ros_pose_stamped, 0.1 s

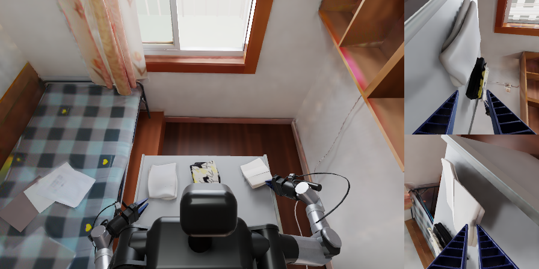R 405 -393 83, 58 38 -72, -60 -40 -69, 15. L 297 294 84, 77 -56 -31, 30 -11 95, 46. Camera -118 -3 1355, 56 -1 -83, -1 -100 1
right_pose: {position: {x: 0.4054, y: -0.3933, z: 0.0826}, orientation: {x: -0.816, y: 0.440, z: -0.179, w: 0.328}}
right_gripper: {position: 0.0149}
left_pose: {position: {x: 0.2968, y: 0.2936, z: 0.0841}, orientation: {x: 0.704, y: 0.399, z: 0.243, w: 0.535}}
left_gripper: {position: 0.0456}

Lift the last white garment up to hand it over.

right_pose: {position: {x: 0.4075, y: -0.3921, z: 0.0895}, orientation: {x: -0.815, y: 0.442, z: -0.177, w: 0.331}}
right_gripper: {position: 0.0000}
left_pose: {position: {x: 0.2968, y: 0.2936, z: 0.0840}, orientation: {x: 0.704, y: 0.399, z: 0.243, w: 0.535}}
left_gripper: {position: 0.0449}
